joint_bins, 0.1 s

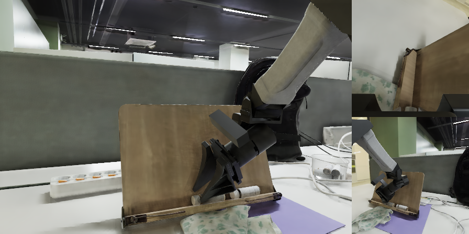R joints -8 121 77 -42 -57 -111, 419 63 63, 16 82 -55, 92 7 38, 29. Camera -9 322 281, 91 -41 -10, -40 -91 3

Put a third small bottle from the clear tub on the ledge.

128 126 128 126 128 128 100
